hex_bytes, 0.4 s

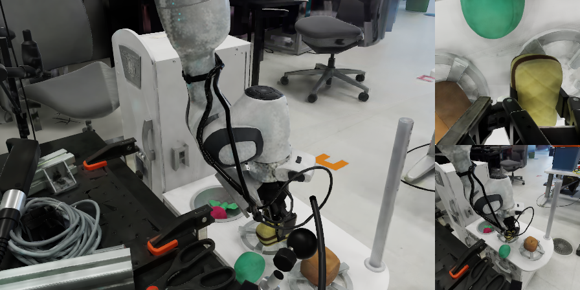R 130 597 680, 13 99 6, -41 0 91, 42. Camera 663, 0 49 87, 100 0 0

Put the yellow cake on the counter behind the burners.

5B478A7E983379F699FB2
